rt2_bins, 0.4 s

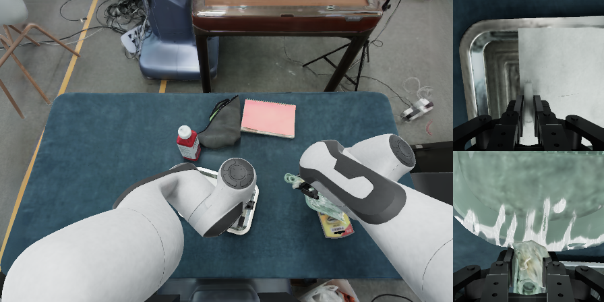R 446 -277 131, 9 31 -95, -97 26 -1, 22. L 393 -65 67, 0 0 -100, 33 94 0, 9. Camera 244 -38 860, 39 -1 -92, -2 -100 0

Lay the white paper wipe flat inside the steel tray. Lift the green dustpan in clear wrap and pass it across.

0 128 128 128 128 128 128 255 125 116 120 128 128 128 255
